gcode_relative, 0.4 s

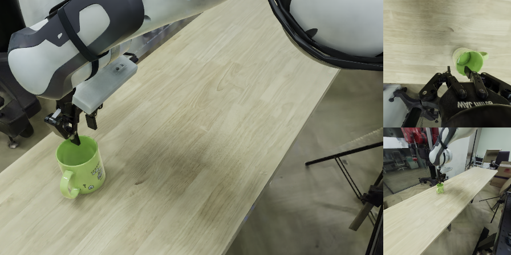R 746 -4 107, 2 1 -100, -3 100 1, 44. Camera 276 338 673, 36 -60 -72, -85 -52 0

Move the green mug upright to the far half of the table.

G91 G1 X0.0 Y0.0 Z24.9 A0.1 B-0.2 C0.0 S44.0
